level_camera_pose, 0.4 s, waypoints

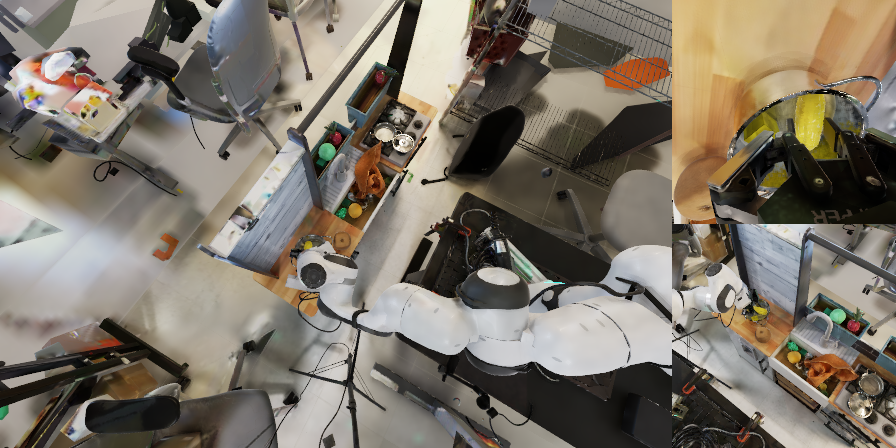R -114 1002 159, -15 93 33, -96 -22 19, 39. Camera 1152, 0 96 27, 100 0 0
R471751290485593533404478519039

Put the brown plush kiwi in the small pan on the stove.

R473734291480594529402480496039
